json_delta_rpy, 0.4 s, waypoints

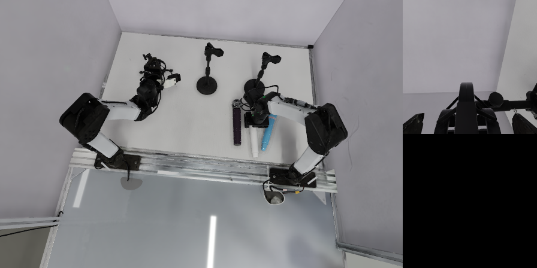R 236 -215 25, 2 0 -100, -10 100 0, 64. L 401 255 199, 100 4 -7, -6 -2 -100, 90. Camera -195 9 986, 35 2 -94, 9 -100 1

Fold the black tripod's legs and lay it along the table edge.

{"right": {"position": {"x": -1.0, "y": -3.4, "z": -4.8}, "rotation": {"roll": -0.6, "pitch": 0.0, "yaw": 0.0}}, "left": {"position": {"x": 3.2, "y": 1.4, "z": -1.4}, "rotation": {"roll": 0.0, "pitch": 0.1, "yaw": -0.6}, "grip": 0.92}}
